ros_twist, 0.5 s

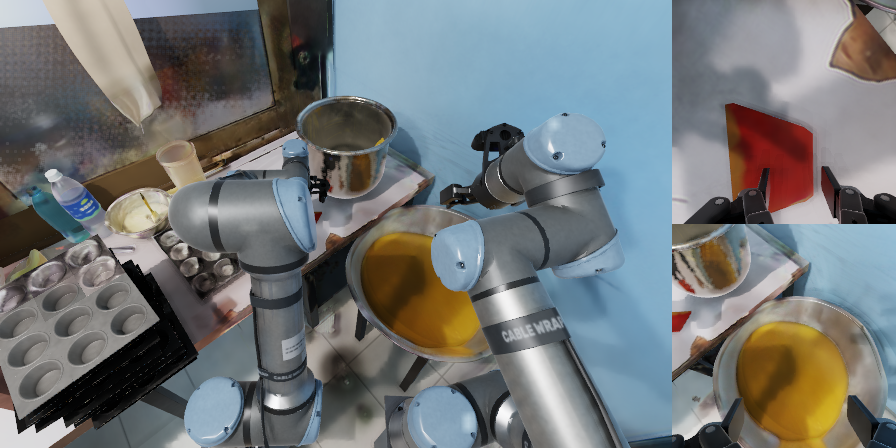R 372 -287 415, 49 -1 -87, -1 -100 1, 88. L 640 130 35, -1 0 -100, -100 -2 1, 48. Camera -106 -22 911, 64 3 -77, 4 -100 0

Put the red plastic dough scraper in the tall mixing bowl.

right_twist: {linear: {x: 0.000, y: 0.000, z: 0.000}, angular: {x: 0.00, y: 0.00, z: 0.00}}
right_gripper: {position: 0.088}
left_twist: {linear: {x: 0.015, y: 0.008, z: -0.011}, angular: {x: -0.05, y: -0.05, z: 0.00}}
left_gripper: {position: 0.088}
